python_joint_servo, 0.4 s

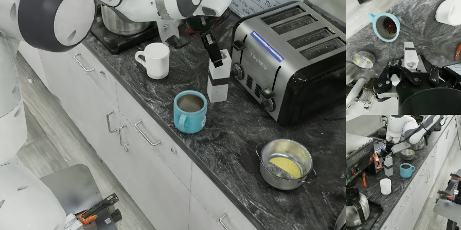R joints 21 10 7 -121 -24 143 61, 563 269 155, 31 -9 -95, 28 96 0, 79. Camera 79 -459 888, 30 60 -74, 89 -45 0
arm.servo_j([0.373, 0.172, 0.128, -2.118, -0.421, 2.501, 1.072])
arm.gripper.move(0.079)

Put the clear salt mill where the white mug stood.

arm.servo_j([0.376, 0.253, 0.097, -2.114, -0.500, 2.585, 1.110])
arm.gripper.move(0.080)
